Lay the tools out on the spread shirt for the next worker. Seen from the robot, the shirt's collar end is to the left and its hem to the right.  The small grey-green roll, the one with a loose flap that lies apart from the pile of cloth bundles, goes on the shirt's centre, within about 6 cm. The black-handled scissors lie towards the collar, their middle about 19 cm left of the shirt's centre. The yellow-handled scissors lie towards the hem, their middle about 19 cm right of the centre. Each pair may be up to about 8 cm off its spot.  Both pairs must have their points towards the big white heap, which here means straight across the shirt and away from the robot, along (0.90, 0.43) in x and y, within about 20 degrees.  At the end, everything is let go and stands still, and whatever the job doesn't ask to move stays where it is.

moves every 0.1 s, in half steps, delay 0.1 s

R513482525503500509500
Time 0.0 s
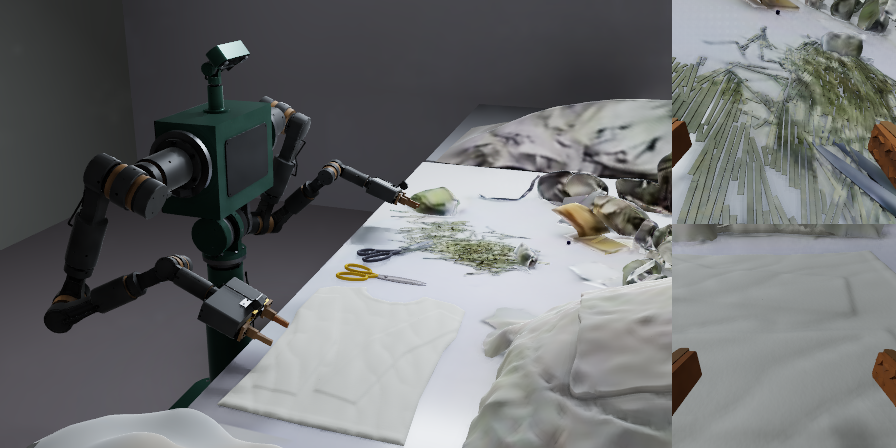C521 R471688591587538468465502406072e348699629 L562684788589536471480474406072e441710821

R526464550507500521500 L500494500
R542438572510498522500e739570427 L500494500
R549428585511498526500e821538436
R548428576508498523500e823492474 L500496500
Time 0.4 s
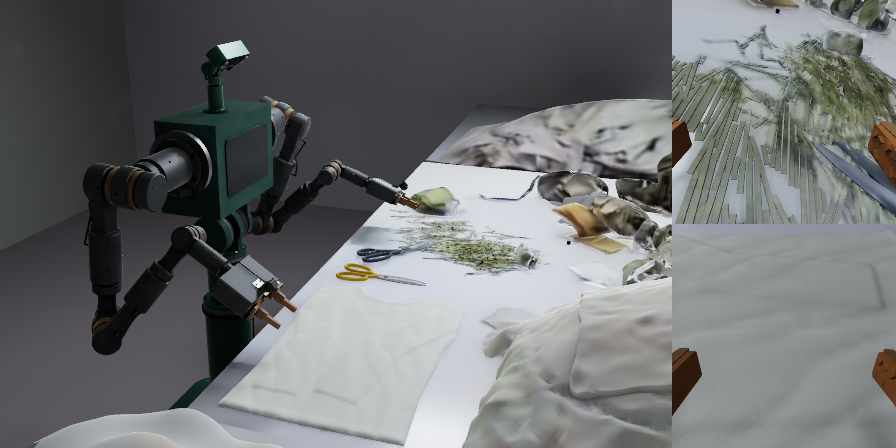C521 R476682601578554470464501407072e375706623 L562684788589536471480474406072e441710821

R545430573509496520500e788450505
R528456539505498507500
R513478508
R500500500
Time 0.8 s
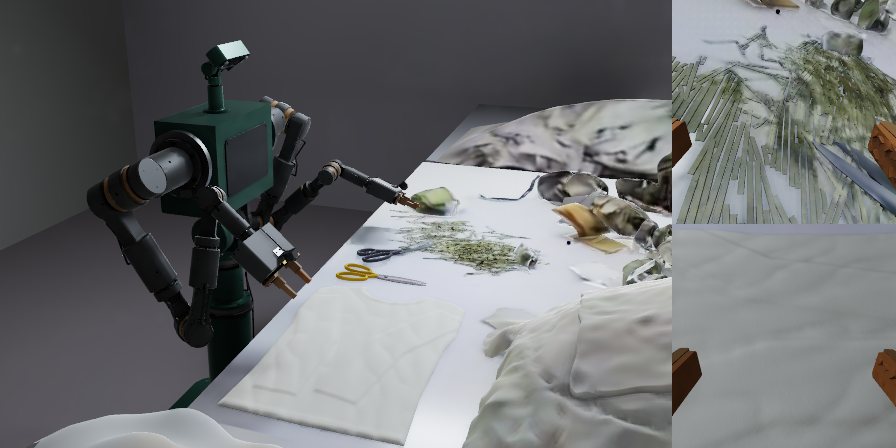C521 R483672612572564474466501406072e420702620 L562684788589535471480474406072e441710821

hold
hold
R505502507e503500503
R517502517501498502500e510496505
R535504532501494504500e520492510
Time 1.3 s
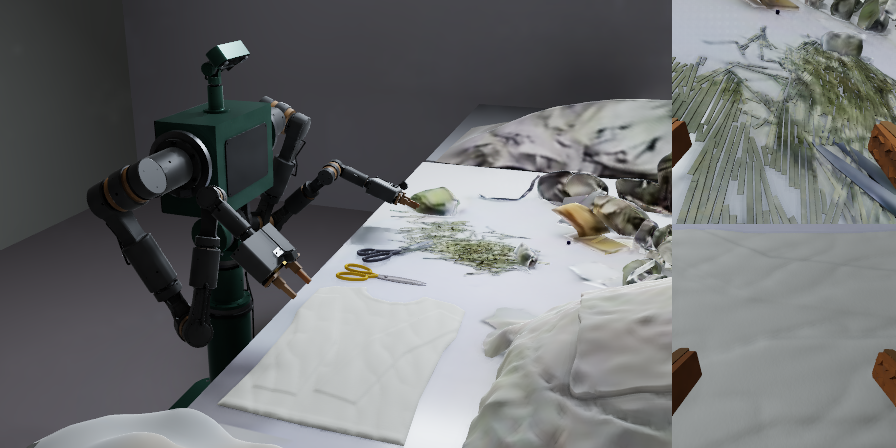C521 R484673614572565474466501406072e422702621 L562684788589535471480474406072e441710821

R551506550504492505500e531488517
R564510567505492507500e539484520
R571512581503490509500e547478524
R574514591504488511500e552474528
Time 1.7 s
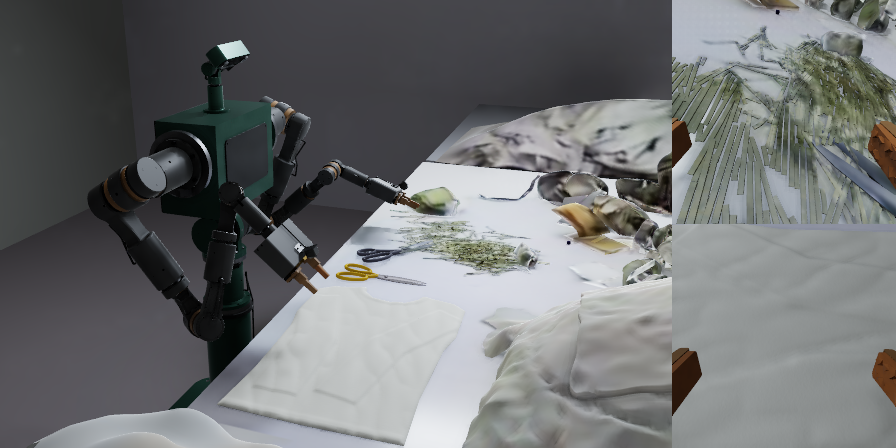C521 R497675627570569481472502404072e429698625 L562684788589535471480474406072e441710821

R577516600507488513500e555468531
R576518607505490515500e559462535
R573522612504490518500e560458538
R569524618507492519500e559454541
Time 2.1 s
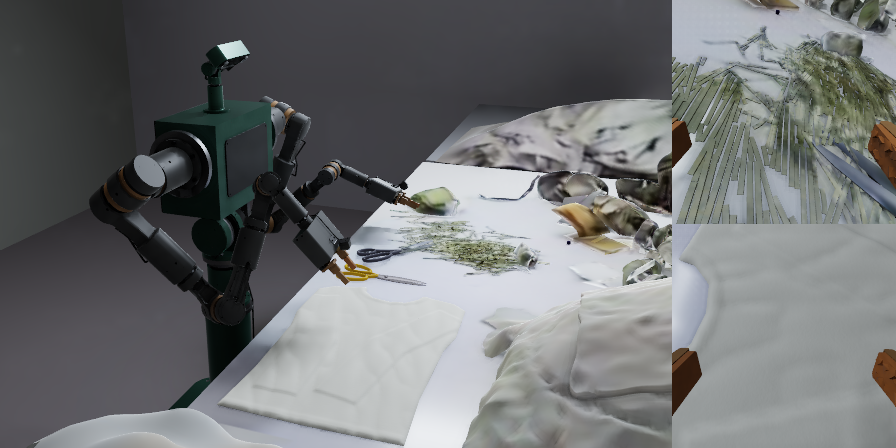C521 R511679647564576489479503402072e439692631 L562683788589535471480474406072e441710821

R557528616505494521500e555452542
R548526613505496521500e551448544
R539528605503498520500e547446543
R529528596503502520500e542448540
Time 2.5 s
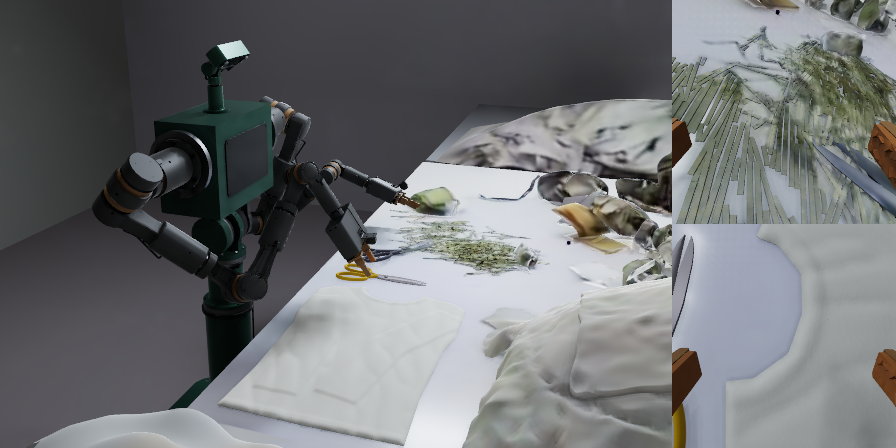C521 R523685672552586495482505402072e450682640 L562683788589535471480474406072e441710821

R522528586503506520500e538446542
R516526575501506521500e532448542
R509524562500508519500e526452538
R505522556499510515500e523454534
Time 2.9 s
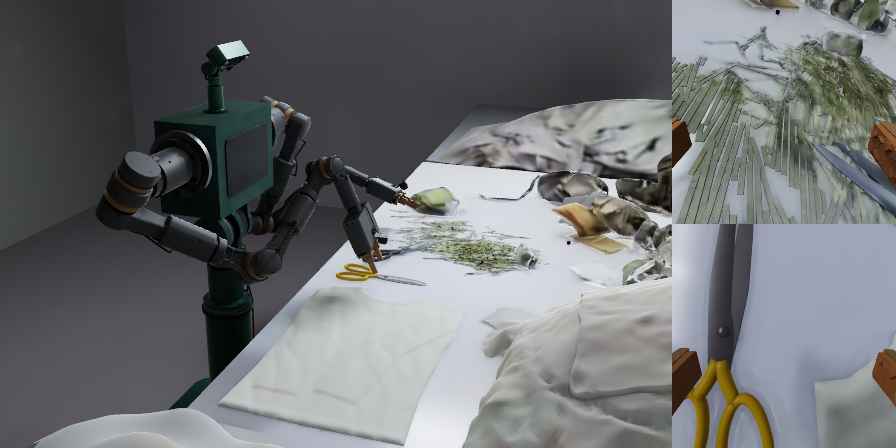C521 R528692692535593495477503403072e458670649 L562683788589535471480474406072e441710821

R500518542500510513500e517460530
R499514534500510513500e512466528
R498512524499510509500e509472525
R498506518500508506500e506480517
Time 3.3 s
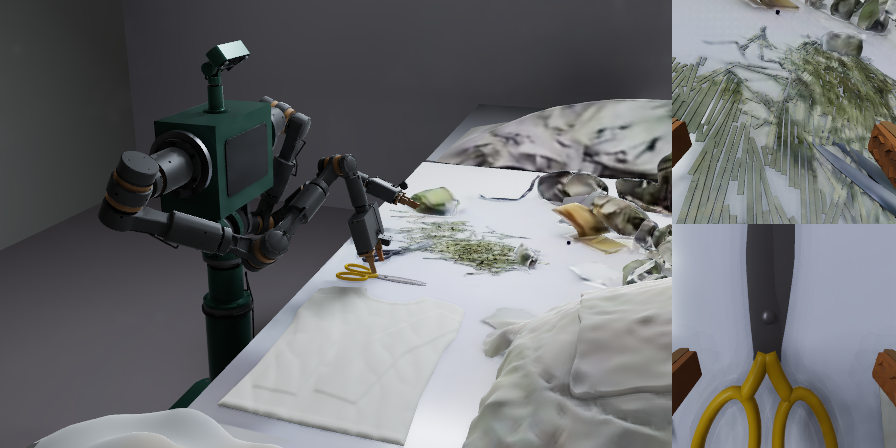C521 R528696699527596492469501405072e461663654 L562683788589535471480474406072e441710821

R500504511499504504500e503486509
R499500504e501494504
hold
hold
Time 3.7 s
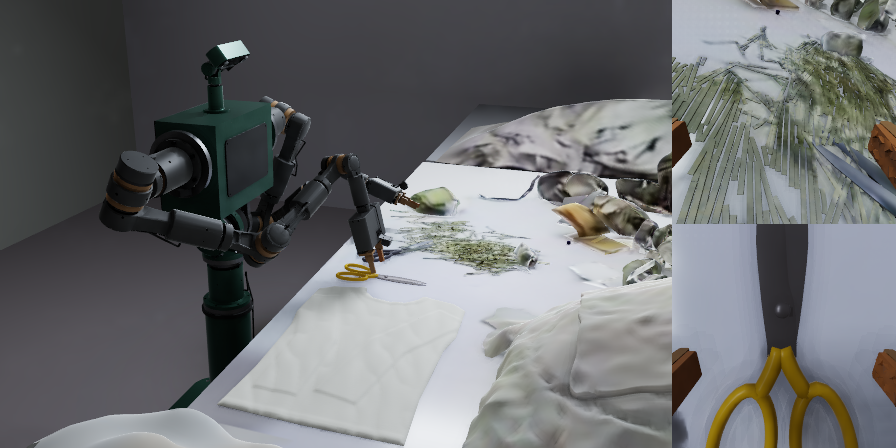C521 R528697701525596491468500405072e462661656 L562683788589535471480474406072e441710821

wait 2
R504512501500502500472
R508522504500504500472
R505522502500504500481
R500520500500502500492
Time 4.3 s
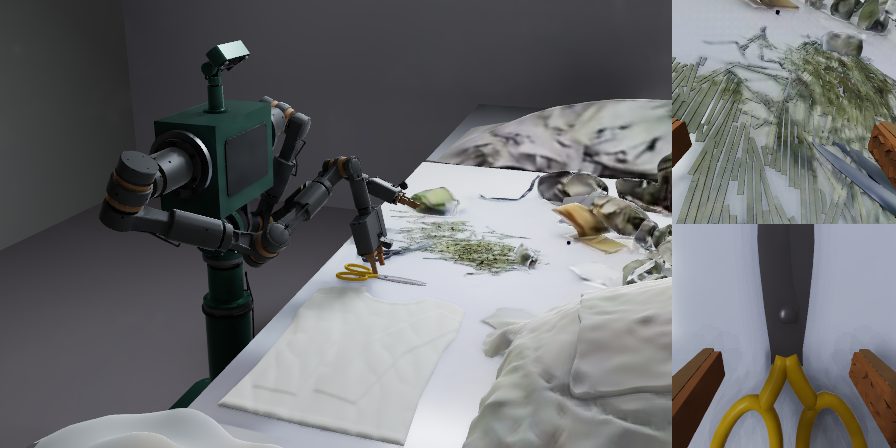C521 R529699701525597491466500406050e462661656 L562683788589535471480474406072e441710821

R499518498
R498516501e488514513
R500514500e486514513
R498512505
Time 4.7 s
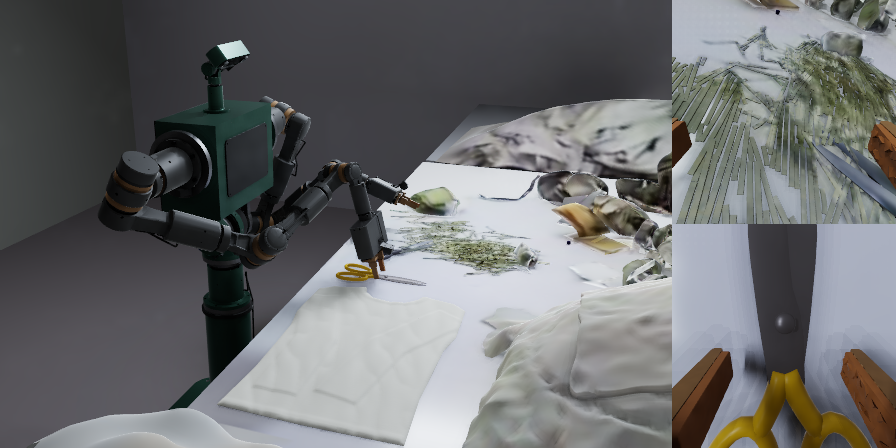C521 R529703701525596491465500406045e460663657 L562683788589535471480474406072e441710821

R498508501
R498506501
R500504500500498500460
R500500500500498500460
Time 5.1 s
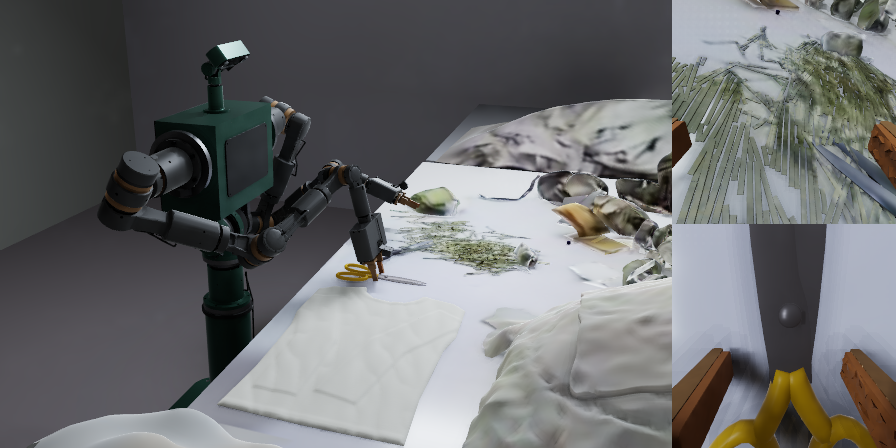C521 R529705701525597491466500406035e459664658 L562683788589535471480474406072e441710821

R500500500500500500465
R500500500500500500476
R500500500501500502483
R500500500501500502483
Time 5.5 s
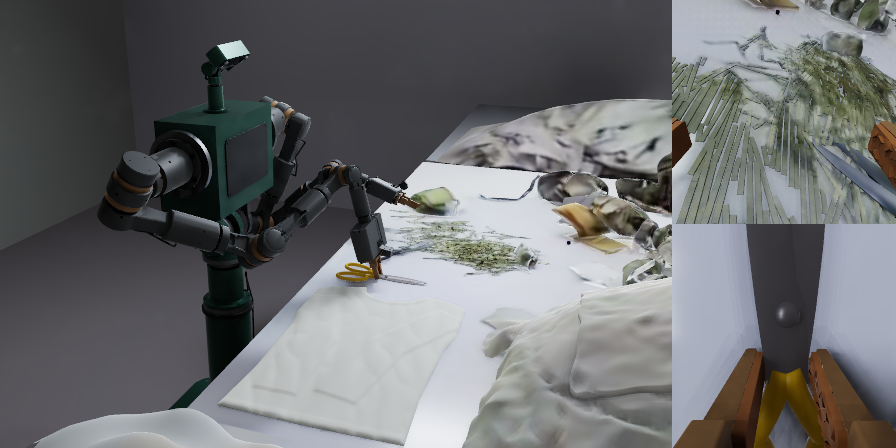C521 R529705701524597491466500406018e459664658 L562683788589535471480474406072e441710821

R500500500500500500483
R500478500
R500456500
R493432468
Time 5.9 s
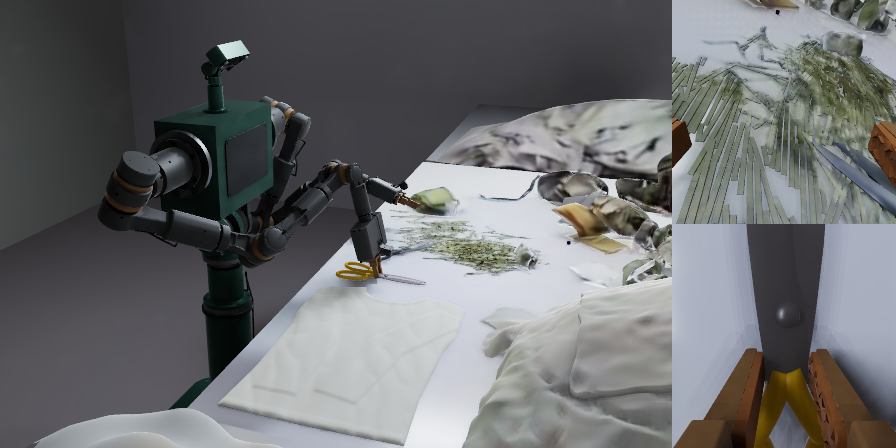C521 R529702701524597491466500406018e460664658 L562683788589535471480474406072e441710821

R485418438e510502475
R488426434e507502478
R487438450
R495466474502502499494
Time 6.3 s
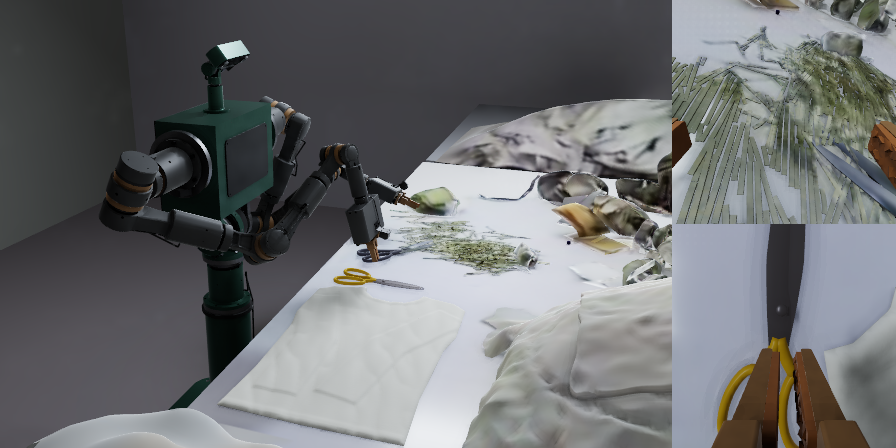C521 R526686690524597491466500406003e462662654 L562683788589535471480474406072e441710821

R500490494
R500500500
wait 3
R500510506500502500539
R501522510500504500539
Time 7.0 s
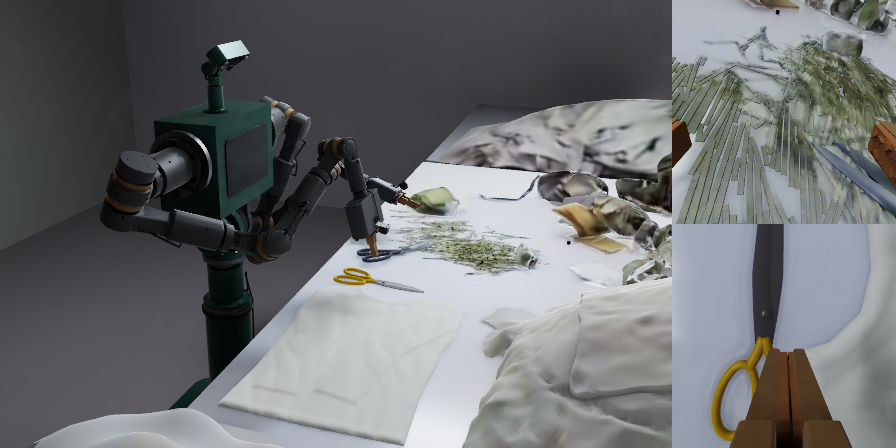C521 R526684688525597491465501406003e463662653 L562683788589535471480474406072e441710821

R501526510500504500531
R501522510500504500520
R501522510500504500508e488510519
R501524508e486512520
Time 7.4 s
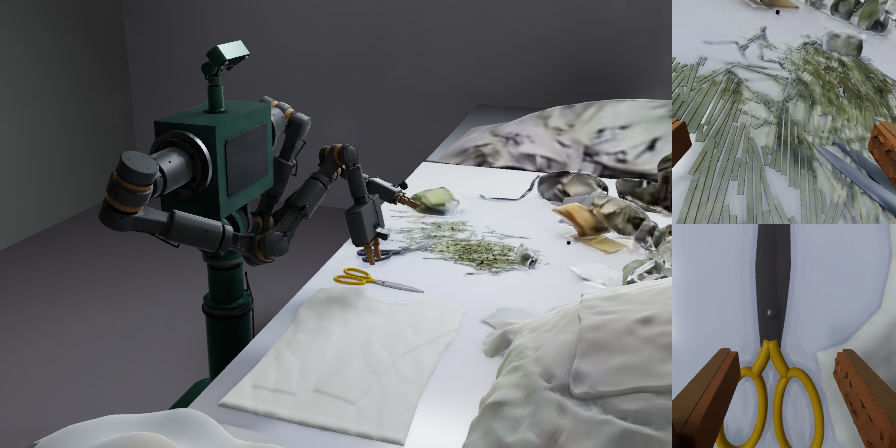C521 R526689690525596490461501408039e461664655 L562683788589535471480474406072e441710821

R499524509501502502500
R500522506498504501500
R502518506
R500516506
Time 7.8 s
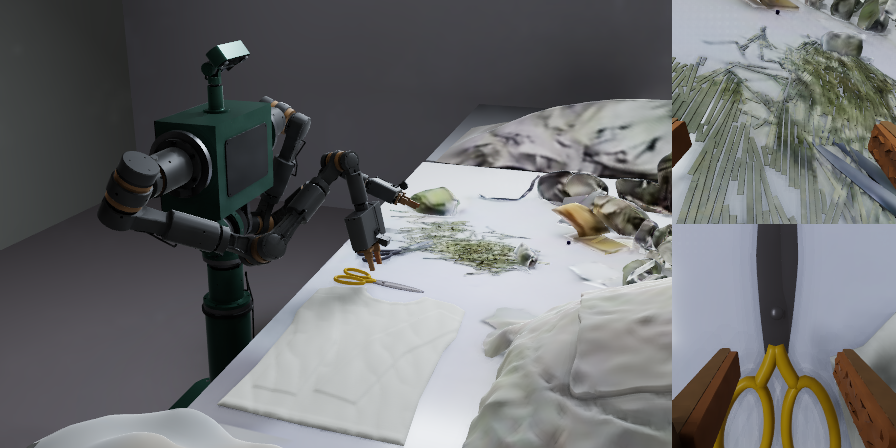C521 R526693691524596489460500408039e459666657 L562683788589535471480474406072e441710821

R499510504
R501510502500502500500
R501512502
R499514503
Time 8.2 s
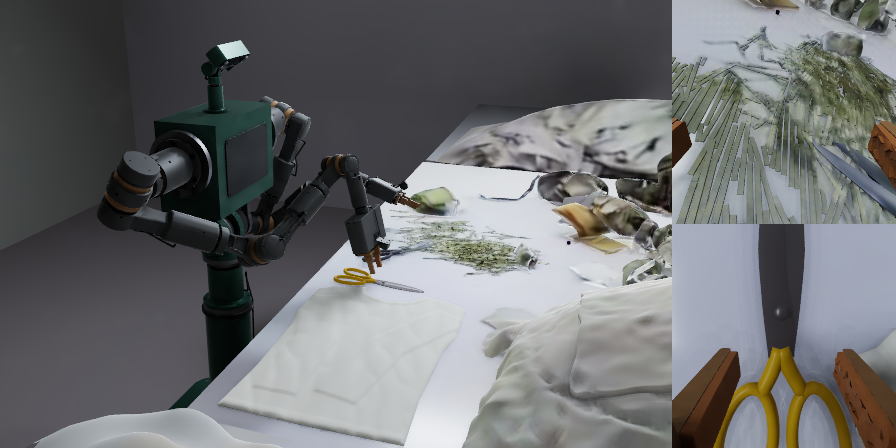C521 R527696692524596489459500409039e458667657 L562683788589535471480474406072e441710821

R501512502
R500510500e491508510
R500510500e491508512
R498510505
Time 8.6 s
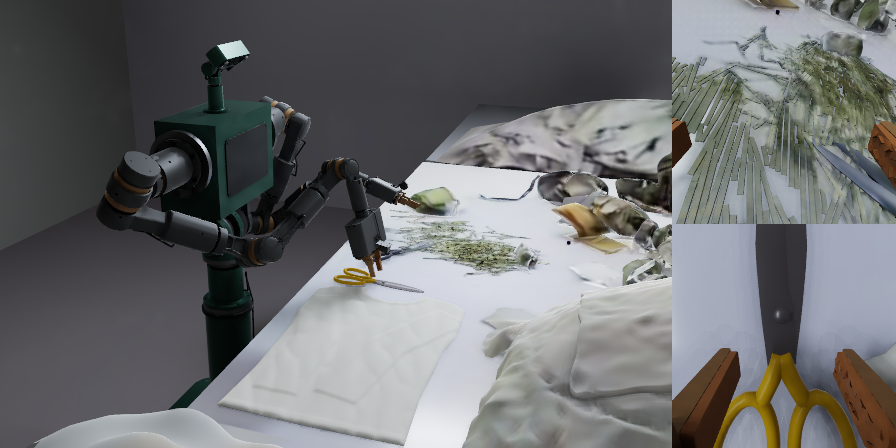C521 R527698692524596489458500409039e457668658 L562683788589535471480474406072e441710821

R501508502
R501506502500502500500
R500506500
R500508500
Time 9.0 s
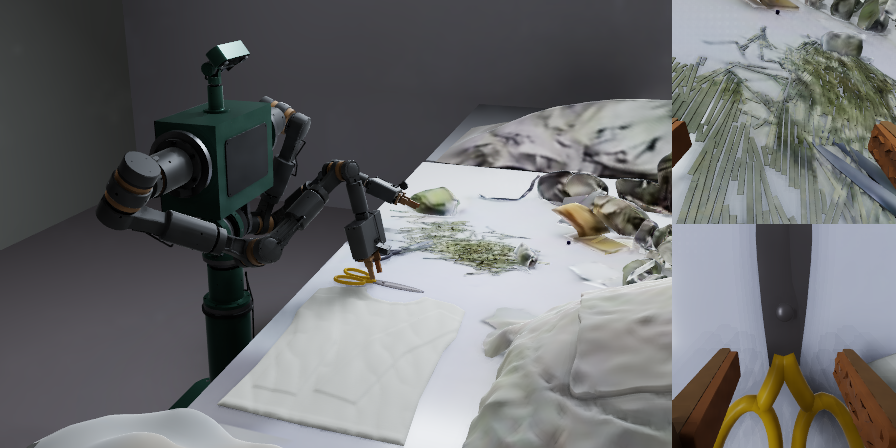C521 R527700692524596489458500409039e456668659 L562683788589535471480474406072e441710821

R500506500
R501504502
R500504500
R500506500
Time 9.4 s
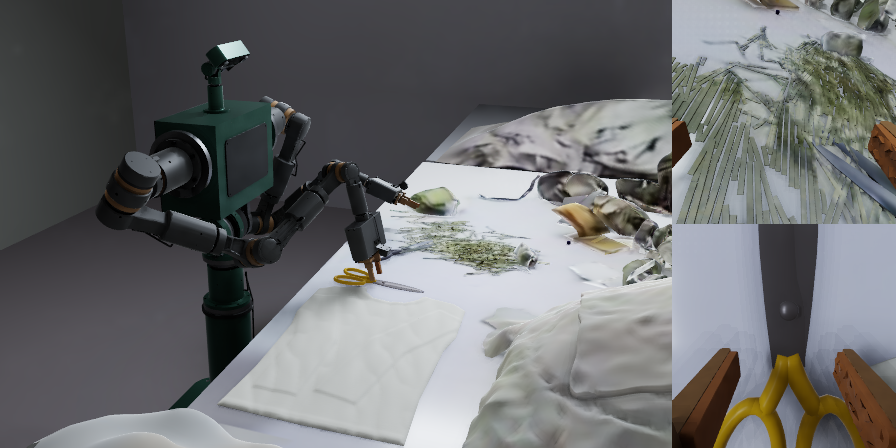C521 R527701693524596489458500409039e456669659 L562683788589535471480474406072e441710821

R498506501
R498506501
R500508500
R500506500
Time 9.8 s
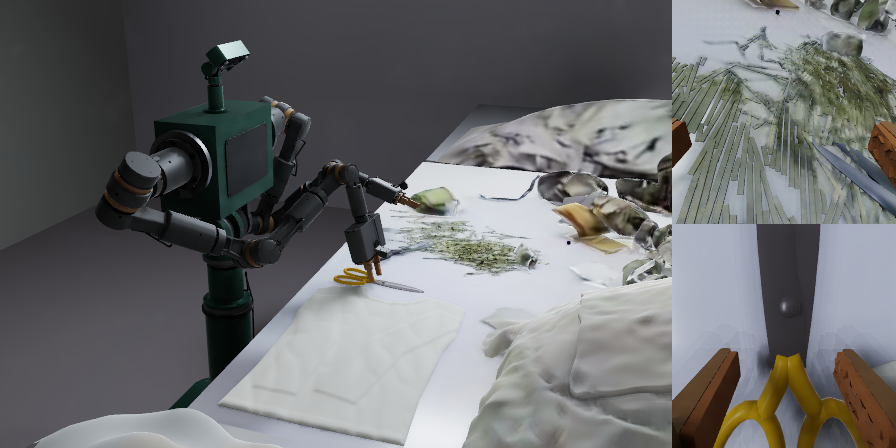C521 R526702693524596489458500409039e455670659 L562683788589535471480474406072e441710821

hold
hold
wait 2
R500504500
R500506500
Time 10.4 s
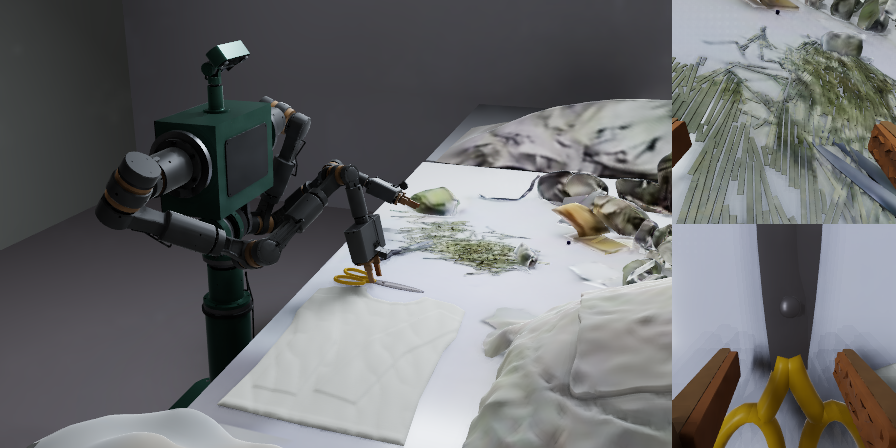C521 R526703693524596489458500409039e455670659 L562683788589535471480474406072e441710821

R500506500
R500506500
R500506500
R500508500
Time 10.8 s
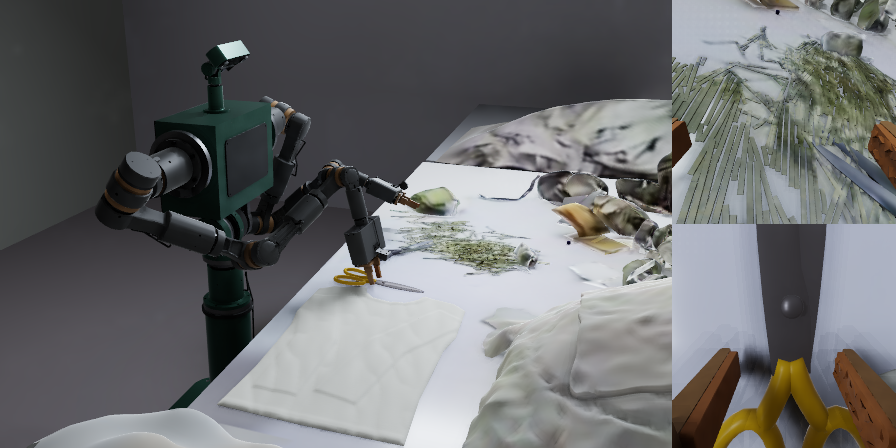C521 R526704693524596489458500409039e455670659 L562683788589535471480474406072e441710821

R500508500
R500506500
R500506500
R500500500
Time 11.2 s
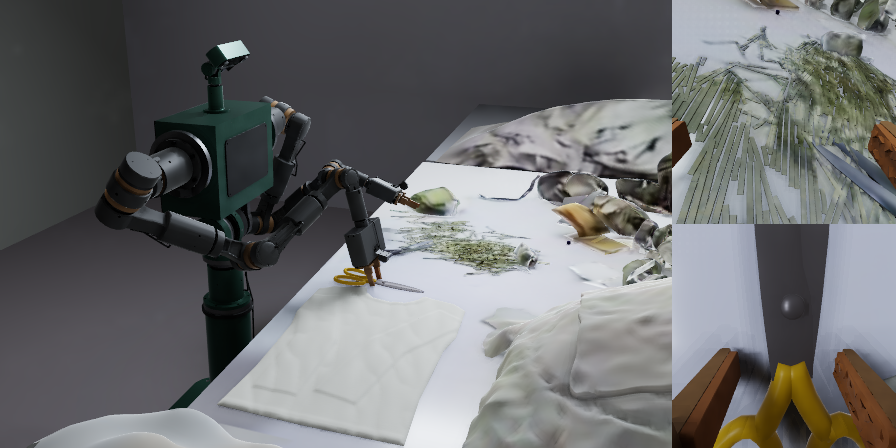C521 R526705693524596489458500409039e454671659 L562683788589535471480474406072e441710821

R500500500
R500500500
R498498501
R497498499
hold
R500500500500500500461
R500500500500500500461
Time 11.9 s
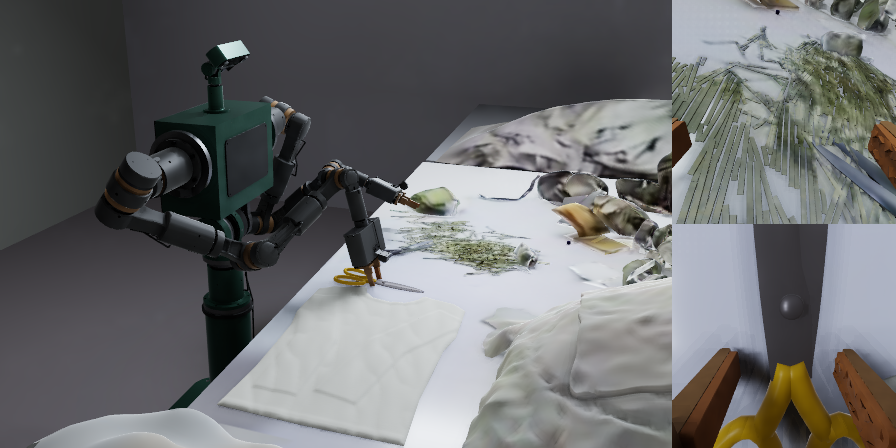C521 R526705693524596488458500409029e454671659 L562683788589535471480474406072e441710821

R500500500500500500470
R500500500500500500482
R500500500500500500482
R500500500500500500482
R500478500
R500456500
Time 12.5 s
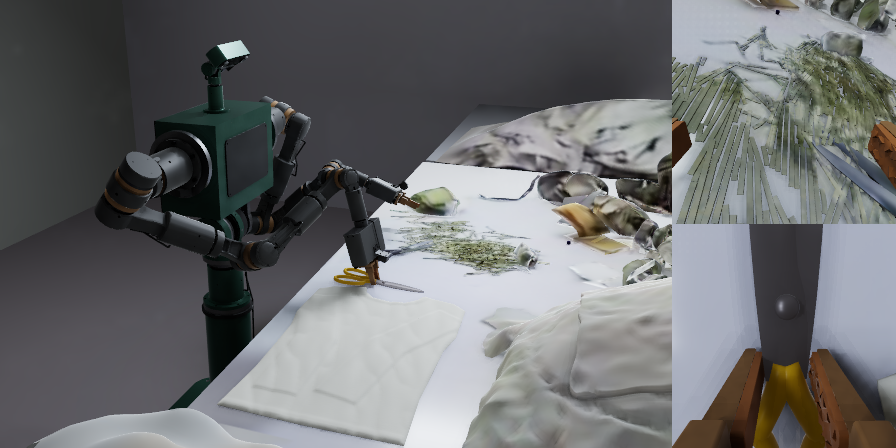C521 R526704692523597488458499409018e455671658 L562683788589535471480474406072e441710821

R491442461
R482434424500498500490
R480436407
R480436407501498497490
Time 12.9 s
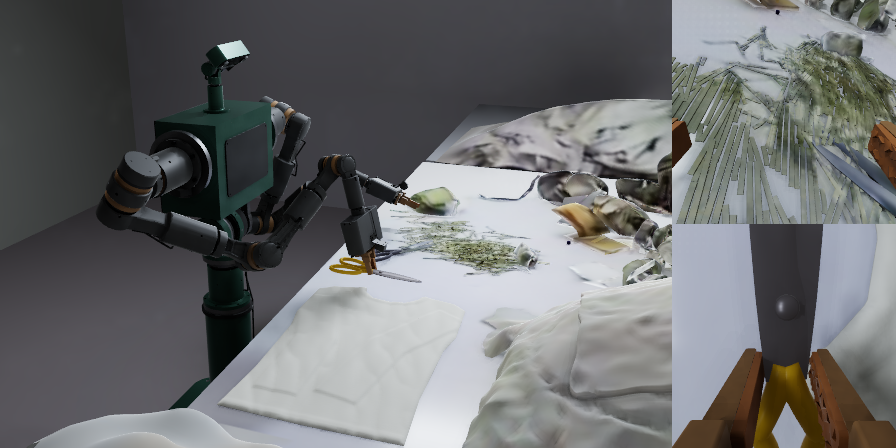C521 R522690680523597488458499409018e458670652 L562683788589535471480474406072e441710821

R481436409
R480434407500498500490
R483444421
R485452433501498497490
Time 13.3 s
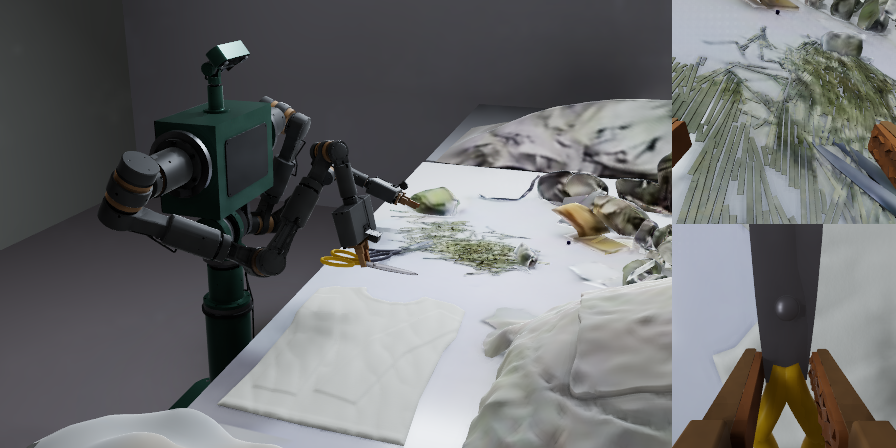C521 R518677661524597489460499408018e461669643 L562683788589535471480474406072e441710821

R494474464
R500494489
hold
hold
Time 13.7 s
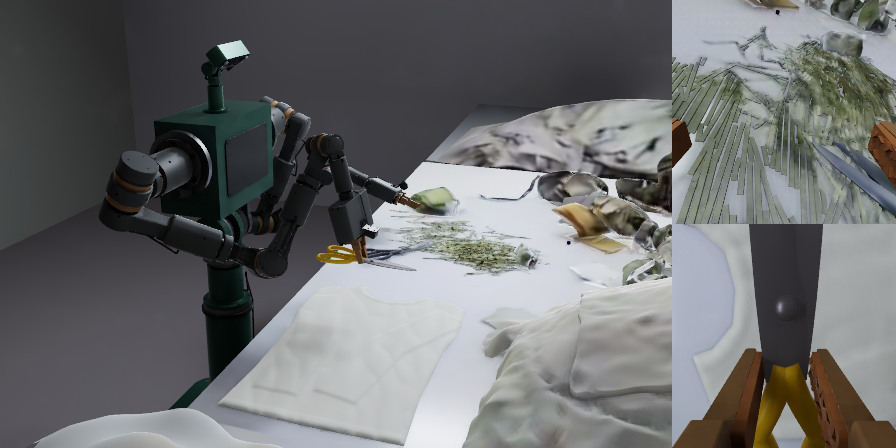C521 R517674656525596490461500408018e462669637 L562683788589535471480474406072e441710821

R502506487501500502490e499502492
R505520447501500504490e496514463
R504540395505498507490e485530427
R495554347507498508490e471542394
R481558314506500504490e456546374
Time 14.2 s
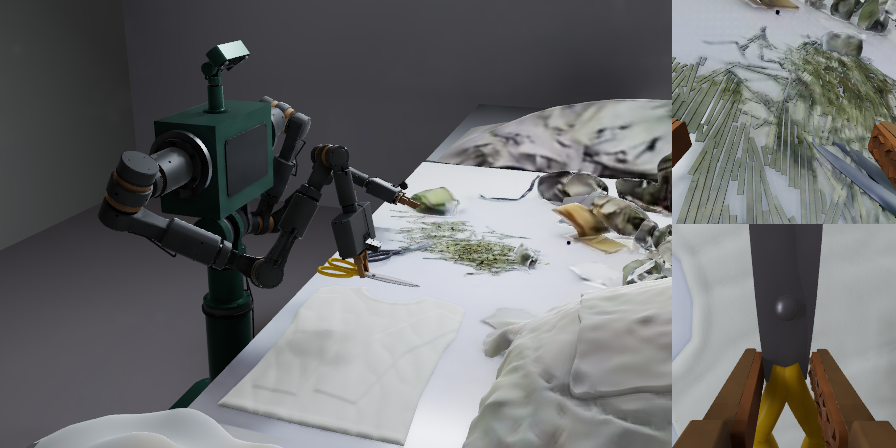C521 R517680640521597492463501407018e460672628 L562683788589535471480474406072e441710821

R466556287505502502490e438546360
R446546279502502499490e423536359
R430534283499502496490e411530366
R422518301494502496490e410518381
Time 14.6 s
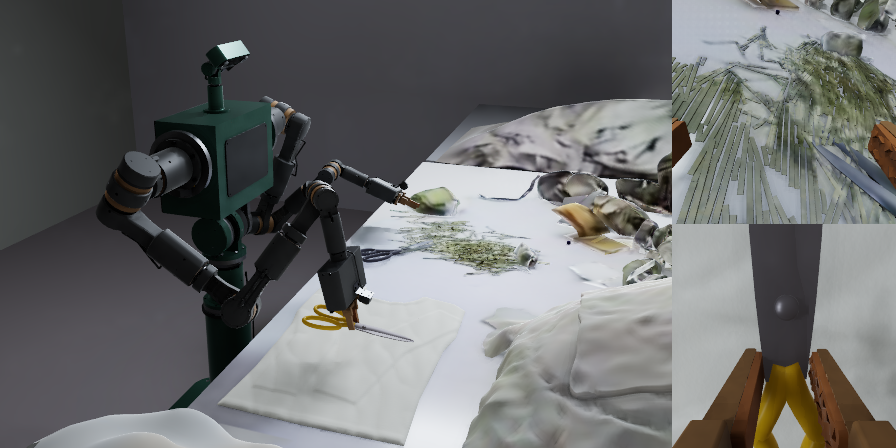C521 R509690596521598495464503407018e447680600 L562683788589535471480474406072e441710821

R422504332492502496490e415508403
R434498373492502496490e433502428
R456496424495502498490e456502458
R482498472e484500484
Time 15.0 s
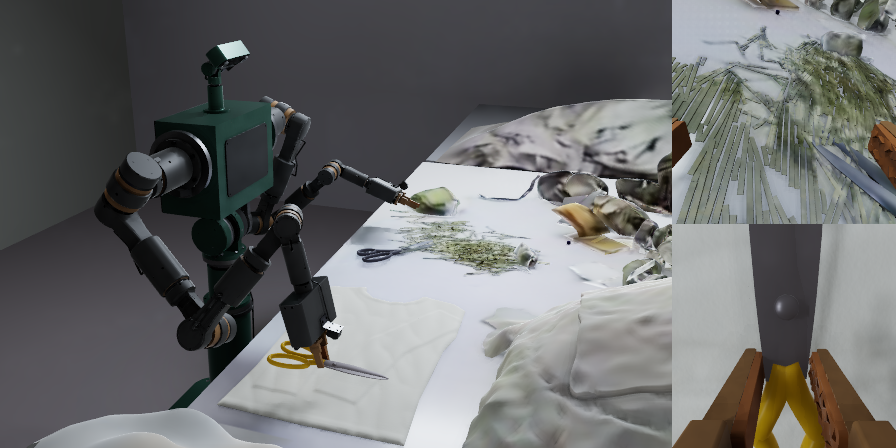C521 R494691565523597490463500407018e431682581 L562683788589535471480474406072e441710821

R496500495
hold
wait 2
R500512500
R502524499
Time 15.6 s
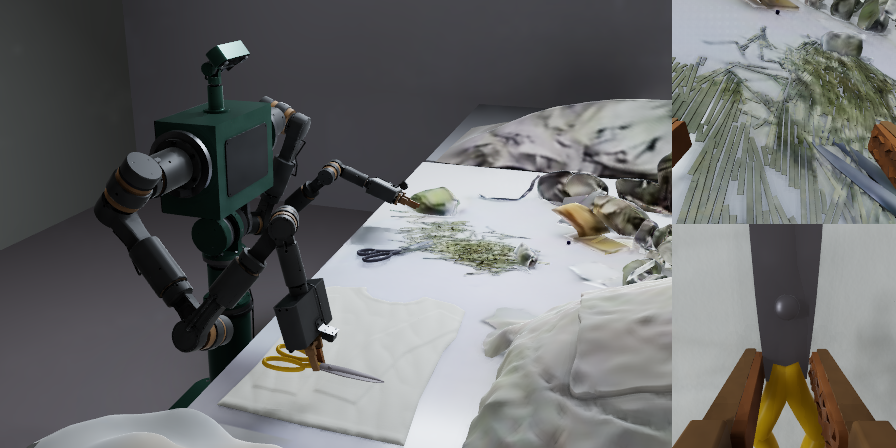C521 R493692563524597490463500407018e429682579 L562683788589535471480474406072e441710821

R500528500e464502476
R498528501e457498468
R494528496
R497524499
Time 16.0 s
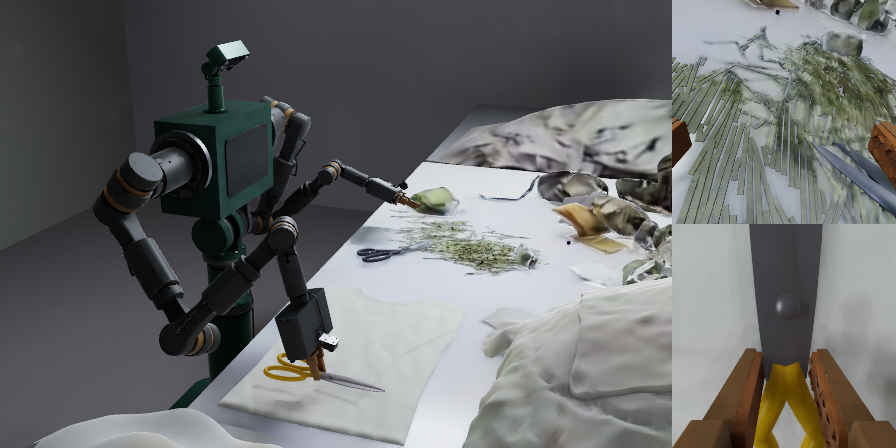C521 R494697563524597490464500407018e423683576 L562683788589535471480474406072e441710821

R497520499e472496480
R499516498e471490472 Le503500514
R496514495 Le503500516
R497508499
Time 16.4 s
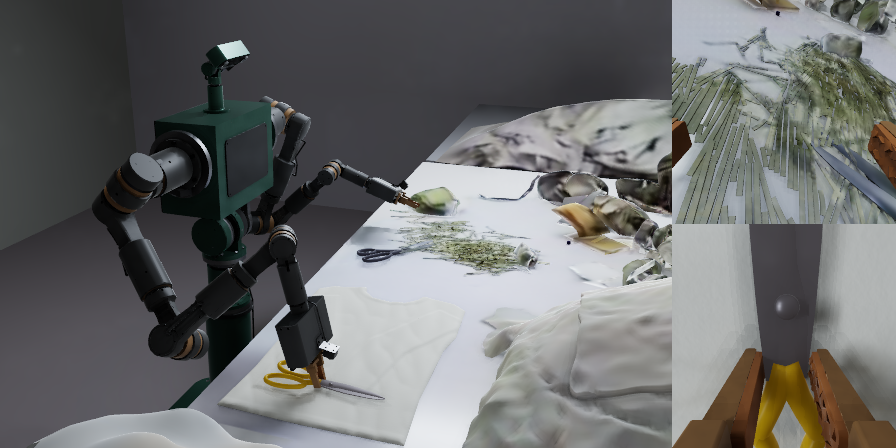C521 R493701563524597490464500407018e418683573 L562683788589535471480473406072e441710822

R500506500
R500504500500500500526e485490482
R500500500500500500526e487490481
R498498494498500501520
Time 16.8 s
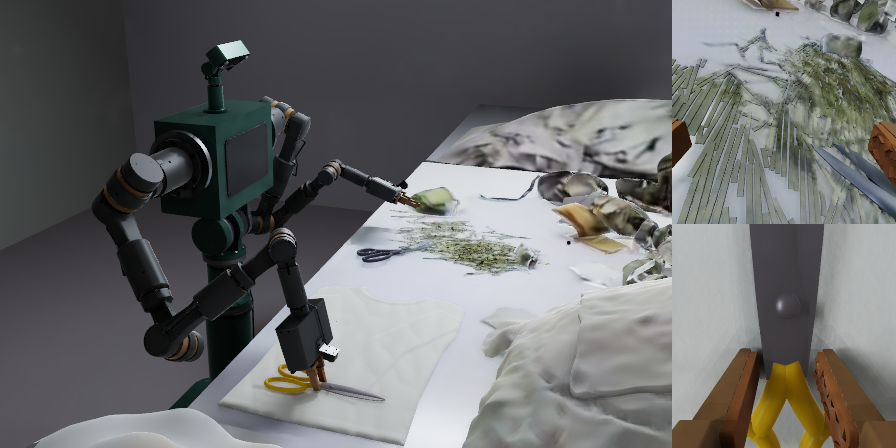C521 R493702564524597491464500407028e417682572 L562683788589535471480473406072e441710822

R499500498500500500509
hold
hold
hold
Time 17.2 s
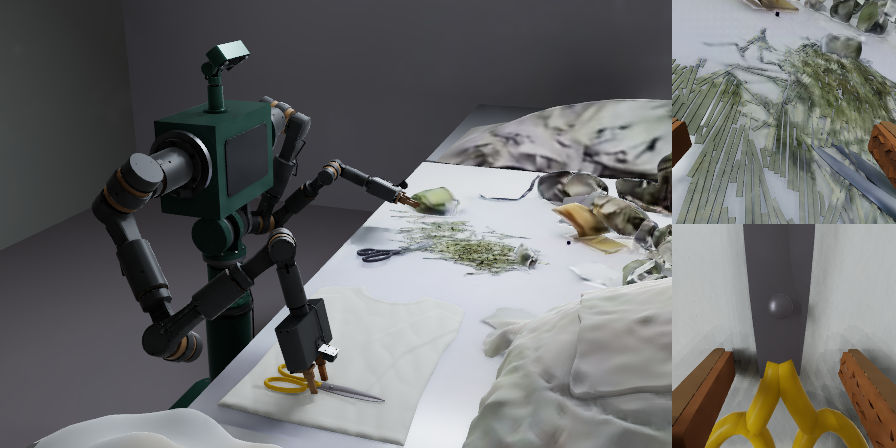C521 R493702563524597490464499407043e417681571 L562683788589535471480473406072e444710816

R500476500500500500507 L491482475501494508500
R500454500500500500507 L482464449502486516500
R476440468499500498525 L485436438496486514500
R451434439499500498522e468458445 L487432445496488514500
R450440437500500500513e463454443 L488436447498490511500
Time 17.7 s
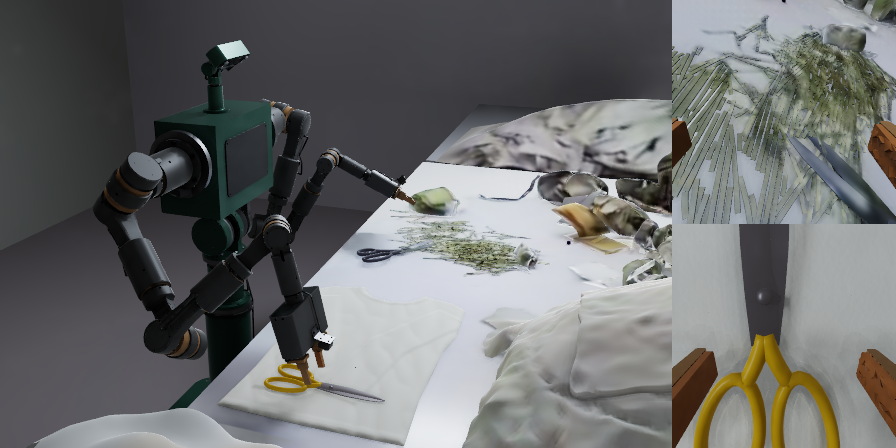C521 R490693559524597491464500407064e418678568 L558676780586546481492474404072e455709796

R456448441 L488442449498490511500
R478472467 L494468470498496507500
R495492491 L503486490
hold
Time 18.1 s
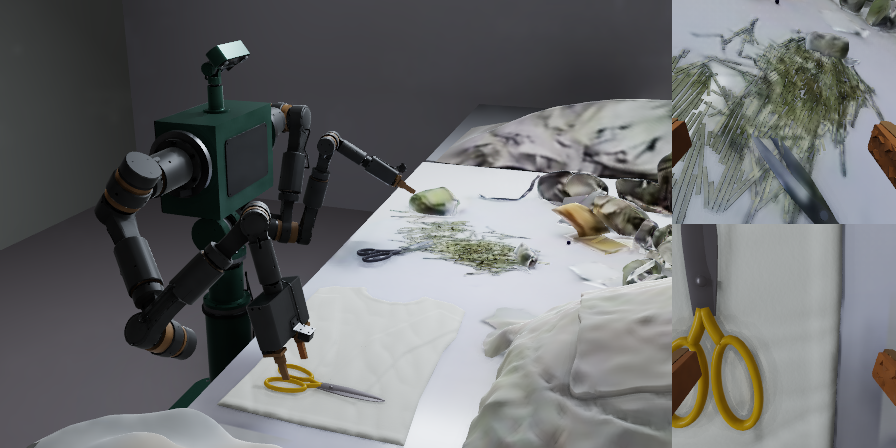C521 R482684550524597490464499407072e413671560 L556666771584551484499472404072e468701776

hold
hold
L500504494e500500500
L501512478498498507500e505496496
L501524460498494518500e519490487
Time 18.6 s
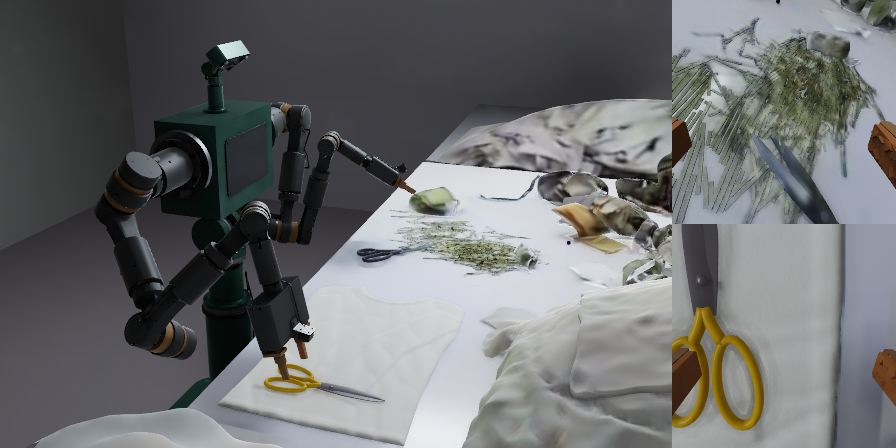C521 R482684550524597490464499407072e413671560 L556667770584552484500472404072e468701776

L502534444497492522500e525484481
L501542436495488529500e528482477
L497552437497484535500e533476474
L493556439500478536500e535474473
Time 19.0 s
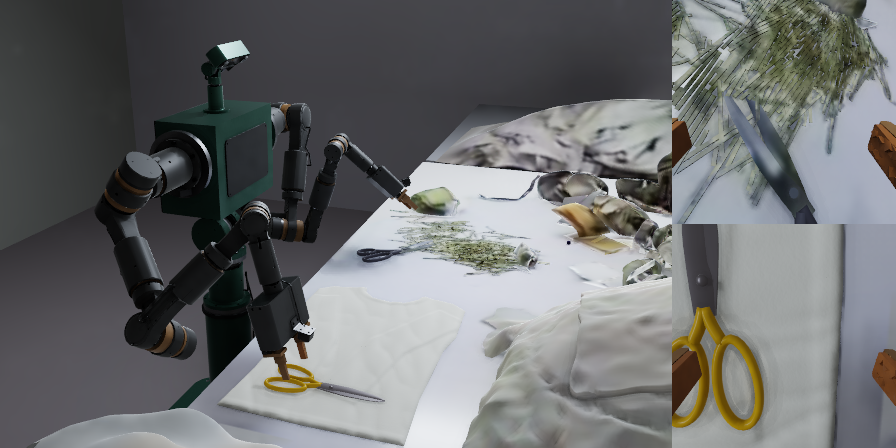C521 R482684550524597490464499407072e413671560 L556677758572568489513471405072e473698773

L487558445502474537500e535472473
L482556455505472539500e534470471
L477552466507468538500e532468472
L474542475509468533500e529470475
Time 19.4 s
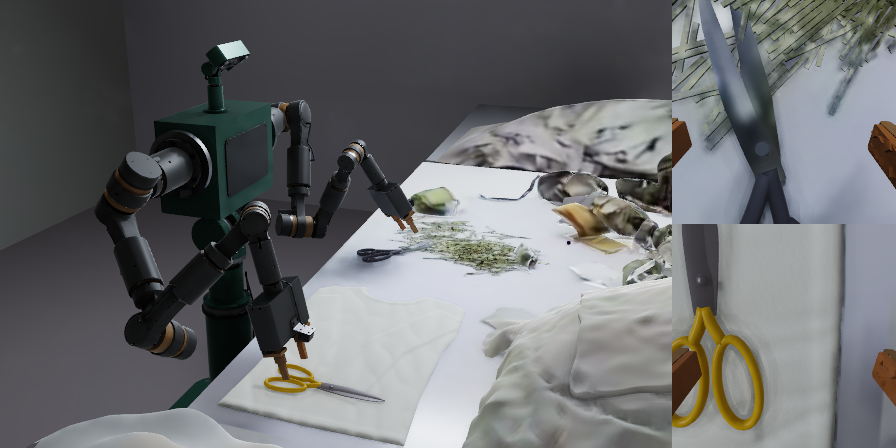C521 R482684550524597490464499407072e413671560 L552690748550587504540481410072e480692767

L475532483512470528500e526472478
L478524491510474524500e521476482
L483514495508482516500e514482487
L490508497505490509500e508490493
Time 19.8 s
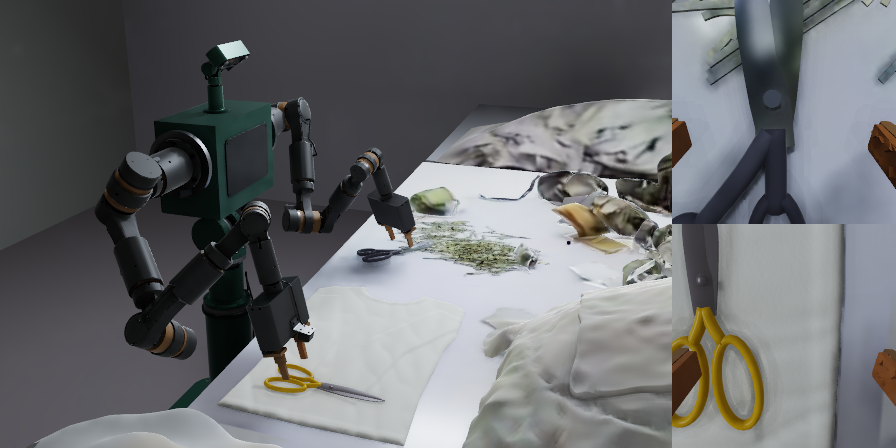C521 R482684550524597490464499407072e413671560 L546697745529594519560498420072e485687763

L497502499e501498497
hold
hold
hold
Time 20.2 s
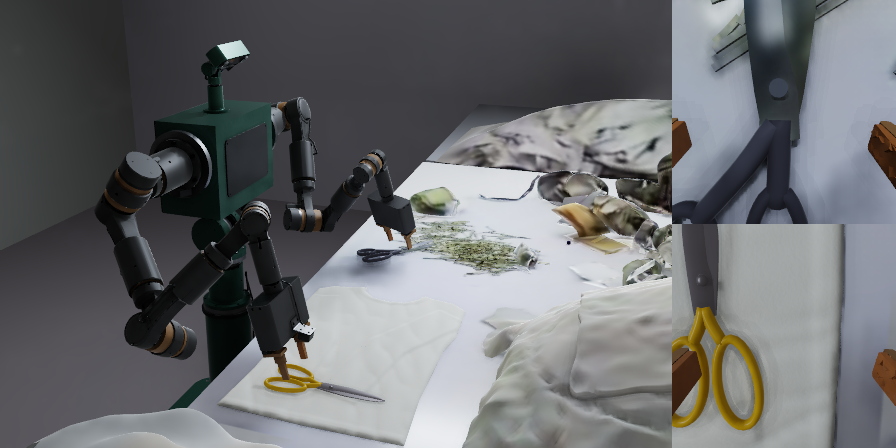C521 R482684550524597490464499407072e413671560 L546697744526594522563500422072e486686762

hold
L500502500500500500472
L501504502500500500472
L501506504500500500481
L503504503500500500493
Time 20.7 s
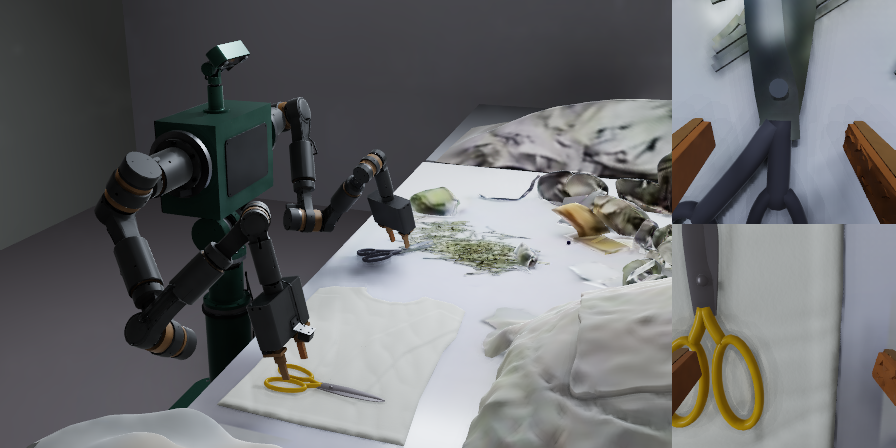C521 R482684550524597490464499407072e413671560 L546698744526594521563500422050e486686762

L503504501
hold
L501504502
L501506502
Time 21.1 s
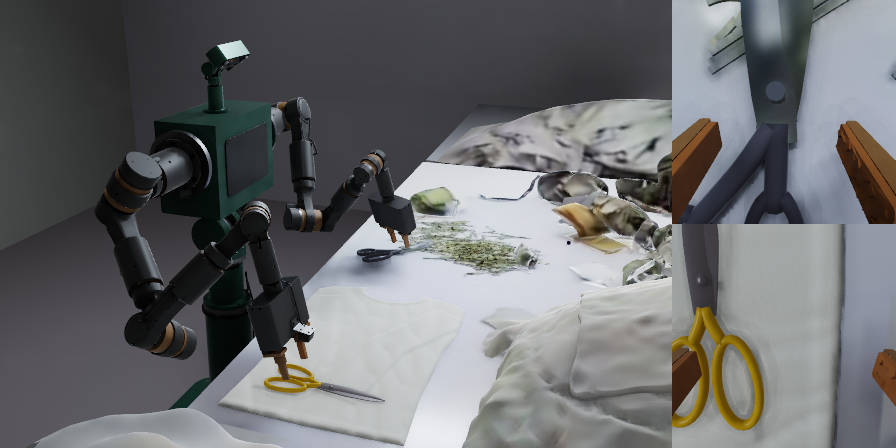C521 R482684550524597490464499407072e413671560 L546698745526594521563500422047e486686762

L501506502
L500506500
L500506500
L501506502
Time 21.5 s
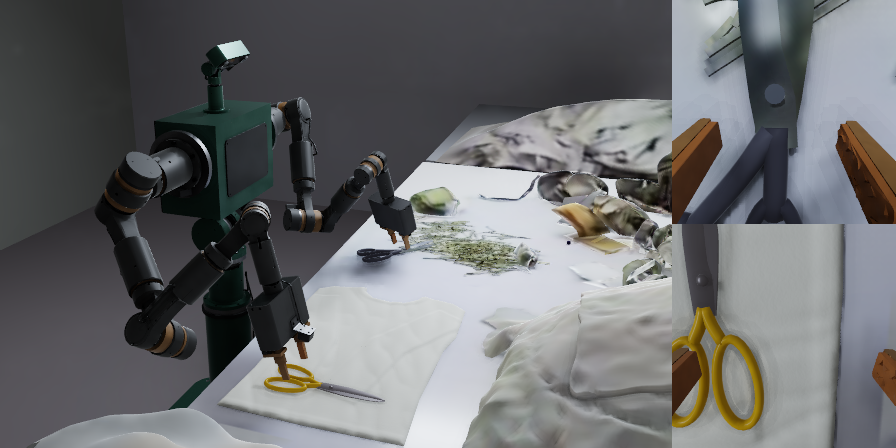C521 R482684550524597490464499407072e413671560 L546699745526594521563500422046e485687763

L501506502
L500506500
L500506500
L500506500
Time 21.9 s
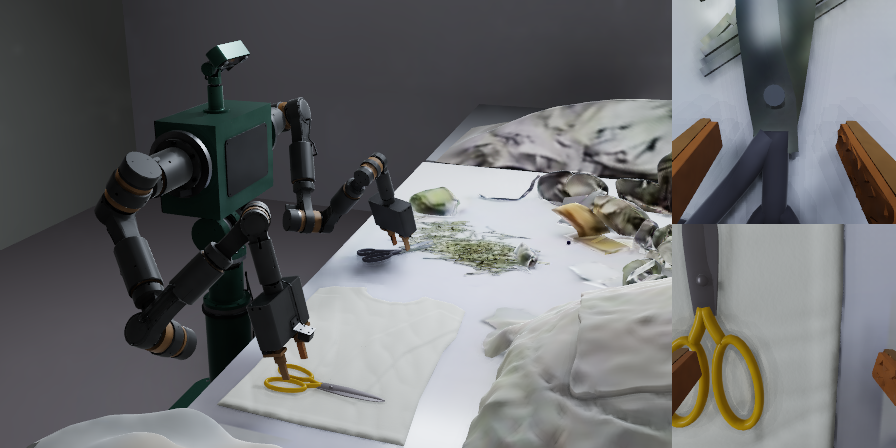C521 R482684550524597490464499407072e413671560 L547700745526594521563500422046e485687763

L500506500
L500506500
L500506500
L500506500
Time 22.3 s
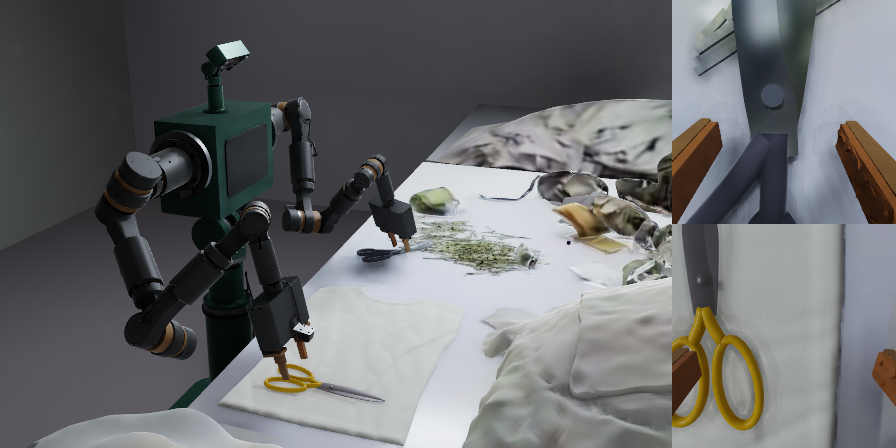C521 R482684550524597490464499407072e413671560 L547701745526594521563500422046e484688764

L500506500
L500506500
L500506500
L498508501
